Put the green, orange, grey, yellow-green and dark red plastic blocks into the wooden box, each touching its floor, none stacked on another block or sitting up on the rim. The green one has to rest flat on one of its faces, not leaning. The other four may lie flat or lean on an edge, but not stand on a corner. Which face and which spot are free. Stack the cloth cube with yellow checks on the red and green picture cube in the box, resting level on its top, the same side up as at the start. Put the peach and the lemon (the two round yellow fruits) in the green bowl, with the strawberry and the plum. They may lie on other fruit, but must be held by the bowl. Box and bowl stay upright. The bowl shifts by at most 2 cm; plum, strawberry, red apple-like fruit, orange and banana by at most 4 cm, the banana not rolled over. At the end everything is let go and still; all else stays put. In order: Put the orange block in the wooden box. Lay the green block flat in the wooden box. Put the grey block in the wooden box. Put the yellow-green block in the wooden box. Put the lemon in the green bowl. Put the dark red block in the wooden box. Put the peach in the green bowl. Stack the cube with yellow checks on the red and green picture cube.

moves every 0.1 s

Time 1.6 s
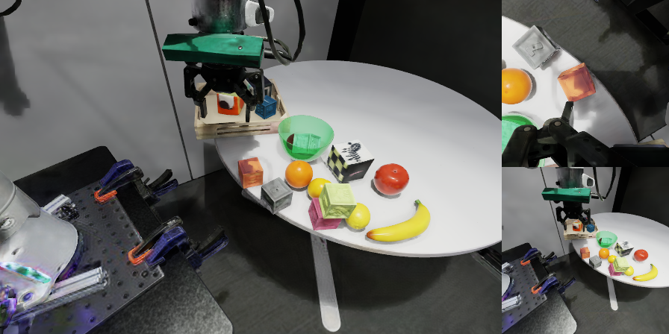C545 R488577357499600495401499513088e419436303

R521546506502481498500
R522546507502481499500
R523546509503482499500
R523543510503483499500
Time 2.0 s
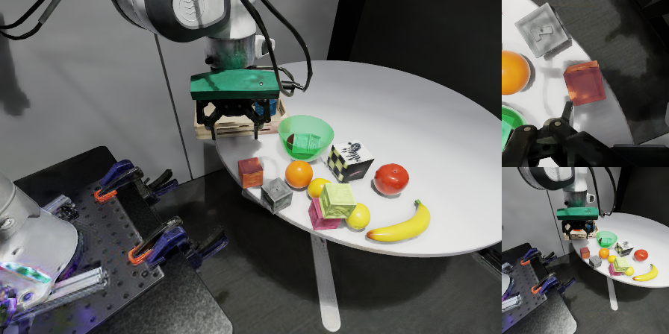C545 R492590358501600497400500494088e428440313

R520533508502488499500
R518529506501489500493
R516524505502490500493
R514521506502491500500
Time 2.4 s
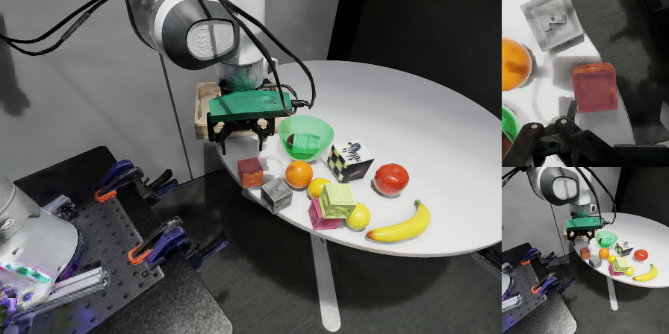C545 R495599359500600498401500484081e436444320

R513518505502492500500
R511516505502493500500
R510513505502494500500
R509511505502495500500
